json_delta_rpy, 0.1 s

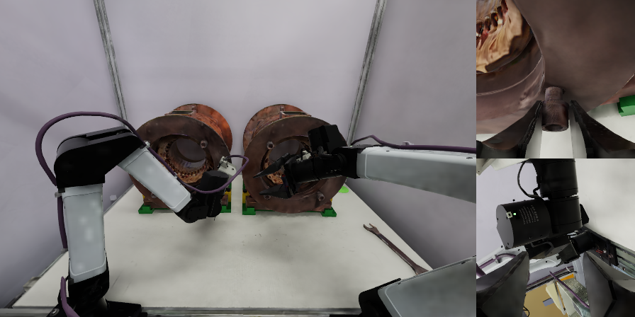R 238 -65 239, 37 82 -43, -22 -38 -90, 45. L 373 124 118, 97 19 -16, 9 -86 -49, 22. Camera -238 -42 500, 93 8 -37, 9 -100 0

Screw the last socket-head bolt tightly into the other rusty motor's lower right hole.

{"left": {"position": {"x": -0.1, "y": -1.9, "z": -1.1}, "rotation": {"roll": 9.0, "pitch": 1.0, "yaw": 0.1}, "grip": 0.00}}
